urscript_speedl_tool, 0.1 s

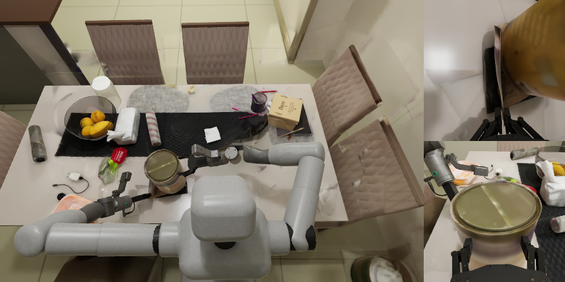R -146 1025 430, -95 32 -4, -6 -3 100, 72. L -318 1181 335, 46 78 43, 86 -52 2, 4. Camera 1220, 0 88 48, 100 0 0

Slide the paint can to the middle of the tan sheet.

speedl(in_tool([0.004, 0.012, 0.004, 0.08, -0.02, -0.06]), a=5) # right
rq_move(2) # right
speedl(in_tool([0.000, 0.000, 0.000, 0.00, 0.00, 0.00]), a=5) # left
rq_move(255) # left
